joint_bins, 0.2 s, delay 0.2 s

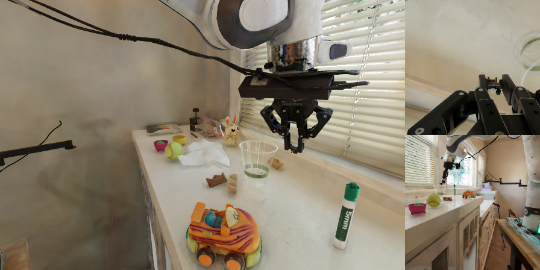R joints -33 12 5 -104 9 132 -39, 617 -299 137, 29 -1 -96, -11 99 -4, 25. Camera 185 -462 281, 66 70 -28, 73 -69 -1

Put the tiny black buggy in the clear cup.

134 130 128 135 124 115 136 0
